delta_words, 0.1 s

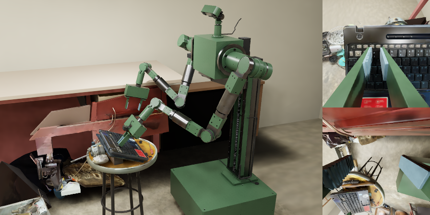R -192 781 2140, -26 96 -10, 89 28 36, 86. L -215 796 1631, -65 72 -25, -39 -3 92, 15. Camera 909, 0 34 94, 100 0 0

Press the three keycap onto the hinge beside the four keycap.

R right 0 tipaway 0 L left 3 down 4 near 1 tipaway 0 close 15
